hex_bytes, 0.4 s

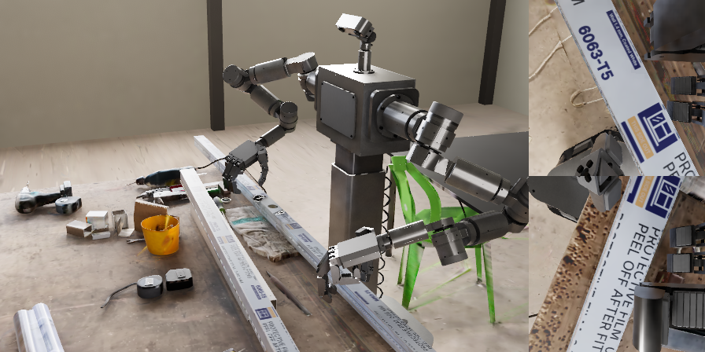R -61 808 2123, 19 98 0, 97 -19 14, 70, tips -59 -52 145, -79 -134 144, -54 -150 141, -6 -90 63. L 228 817 1401, 26 96 15, -87 29 -39, 71, tips -58 72 136, -71 150 129, -51 180 130, -11 105 32. Camera 861, 0 34 94, 100 0 0

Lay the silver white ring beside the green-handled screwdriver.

7F37E98158008008006898008008008008008008118207F780080080080780E8368008008006F4800800800800800800800800800800800800
